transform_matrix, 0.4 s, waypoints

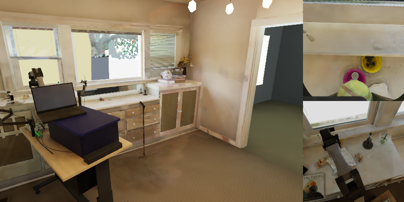R 543 -47 94, 58 -17 -80, -27 -96 0, 59. Camera -2247 705 617, 64 -72 -27, -75 -67 0
matrix: 0.769 -0.268 0.580 0.543 -0.211 -0.963 -0.165 -0.047 0.603 0.005 -0.797 0.094; gripper: 0.059

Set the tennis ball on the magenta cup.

matrix: 0.761 -0.261 0.593 0.568 -0.203 -0.965 -0.164 -0.057 0.616 0.005 -0.788 0.066; gripper: 0.049
